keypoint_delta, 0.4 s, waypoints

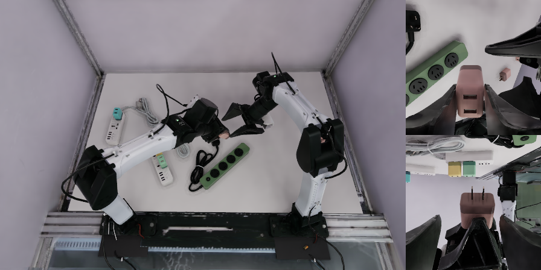R 83 758 462, -60 77 -19, 32 1 -95, 66. L 49 764 448, 44 71 54, 72 -64 26, 26. Camera 945, -2 87 49, 100 3 0

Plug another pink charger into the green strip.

R609495457573544524598546525 L491508465482542456512499485
